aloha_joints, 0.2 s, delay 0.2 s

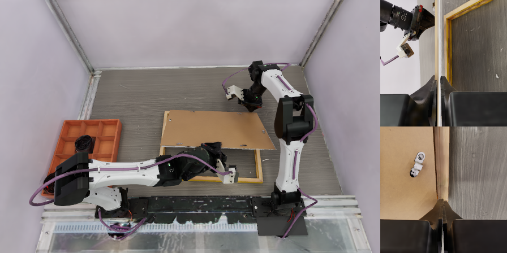R joints 7 126 106 -68 -14 -80, 425 -244 57, 0 25 -97, 100 -5 -1, 0. L joints -77 79 47 9 -20 58, 178 -73 200, 53 -77 -37, -53 4 -85, 6. Camera -172 15 954, 50 2 -87, -1 -100 -2
[-1.343, 1.380, 0.827, 0.154, -0.342, 1.011, 0.06, 0.117, 2.200, 1.848, -1.185, -0.244, -1.391, 0.00]

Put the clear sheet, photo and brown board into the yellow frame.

[-1.334, 1.403, 0.791, 0.150, -0.328, 0.993, 0.00, 0.117, 2.200, 1.848, -1.185, -0.244, -1.391, 0.00]
